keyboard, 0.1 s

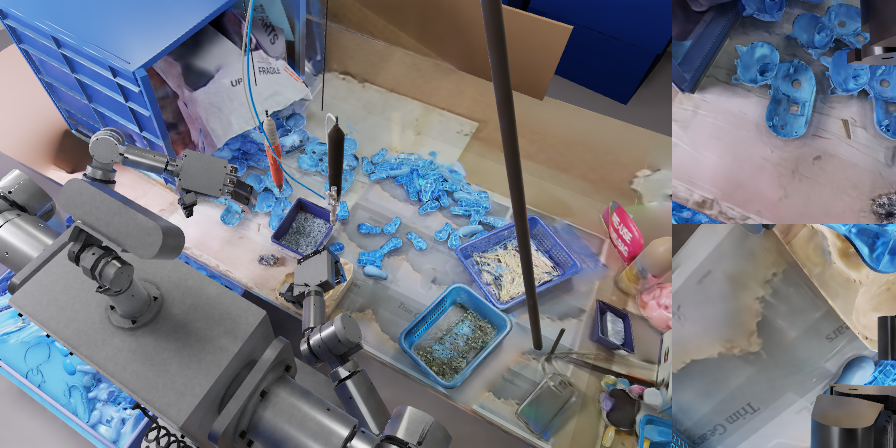R -40 1103 570, 31 95 -7, -37 5 -93, 59, tips -58 -58 142, -80 -135 144, -47 -137 136, -6 -90 64. L -329 976 759, -35 93 11, 86 27 43, 122, tips -61 49 146, -90 185 128, -70 213 122, -11 105 32. Camera 1211, -1 82 58, 100 1 0

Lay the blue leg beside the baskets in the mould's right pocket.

R> a1 f7 w1 x1
